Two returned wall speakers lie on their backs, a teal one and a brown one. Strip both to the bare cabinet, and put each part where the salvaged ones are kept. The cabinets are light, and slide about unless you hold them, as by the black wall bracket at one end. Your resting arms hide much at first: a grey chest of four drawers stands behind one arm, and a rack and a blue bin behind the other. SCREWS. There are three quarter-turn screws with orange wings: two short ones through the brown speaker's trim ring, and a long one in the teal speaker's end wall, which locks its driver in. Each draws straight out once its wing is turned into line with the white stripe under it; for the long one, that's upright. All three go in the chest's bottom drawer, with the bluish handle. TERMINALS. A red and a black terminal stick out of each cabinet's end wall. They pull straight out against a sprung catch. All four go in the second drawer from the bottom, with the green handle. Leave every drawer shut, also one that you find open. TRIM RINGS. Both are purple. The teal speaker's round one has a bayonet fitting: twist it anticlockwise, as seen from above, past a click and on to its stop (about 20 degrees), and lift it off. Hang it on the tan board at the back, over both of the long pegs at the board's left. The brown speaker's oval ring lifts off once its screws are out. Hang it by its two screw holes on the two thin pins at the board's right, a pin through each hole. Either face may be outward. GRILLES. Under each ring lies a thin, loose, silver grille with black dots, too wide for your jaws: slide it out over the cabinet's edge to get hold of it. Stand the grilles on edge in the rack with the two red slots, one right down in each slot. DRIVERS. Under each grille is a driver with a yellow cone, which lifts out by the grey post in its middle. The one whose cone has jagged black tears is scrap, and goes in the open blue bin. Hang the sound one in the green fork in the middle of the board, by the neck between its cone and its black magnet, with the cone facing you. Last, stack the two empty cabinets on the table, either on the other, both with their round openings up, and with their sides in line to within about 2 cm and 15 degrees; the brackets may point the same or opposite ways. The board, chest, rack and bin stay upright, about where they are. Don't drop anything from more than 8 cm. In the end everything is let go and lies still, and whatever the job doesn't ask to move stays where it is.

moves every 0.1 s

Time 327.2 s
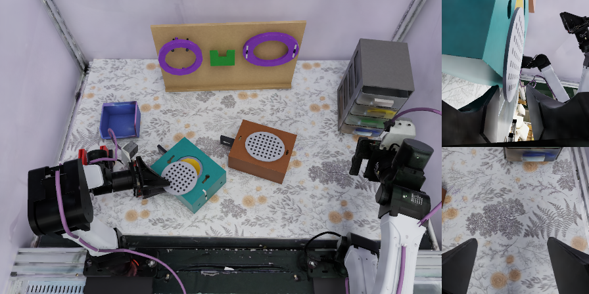C560 R593695353510555583599500487079 L457723346592524531523403507031

L501502498
L501502498
L501502498
hold
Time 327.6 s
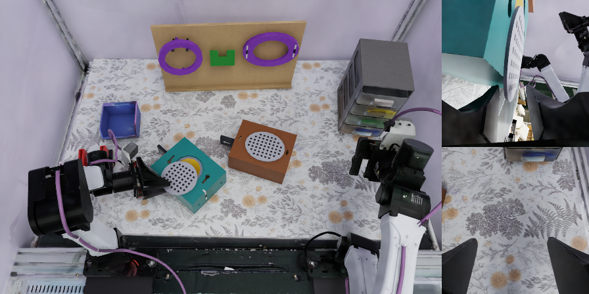C560 R593695353510555583599500487079 L457723346592524531523403507031

hold
L500501499499500500479
L500501499499500500479
L500501499500500500485
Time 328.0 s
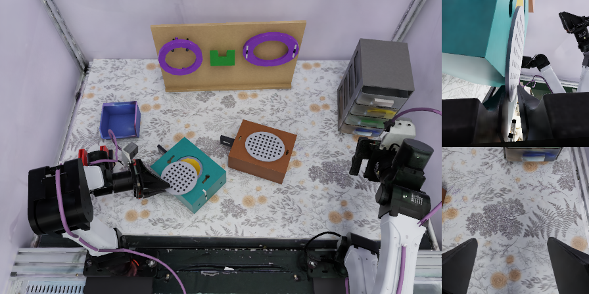C560 R593695353510555583599500487079 L457723346592524531522403507011

hold
hold
hold
L500496499499500500490
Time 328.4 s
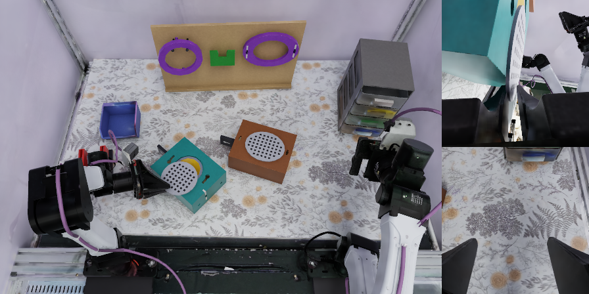C560 R593695353510555583599500487079 L457723346592523531522403508009

L500492498498500500490
L500482499499500500494
L498477502501500504500
L498474504502500505500
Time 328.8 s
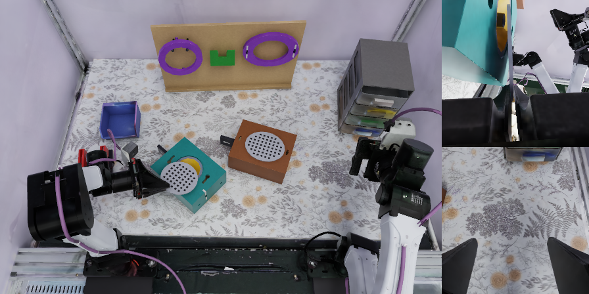C560 R593695353510555583599500487079 L457718345593520530519402508003

L498477504502499505500
L498486502500499504500
L498493501498499504500
L498497502498499503498
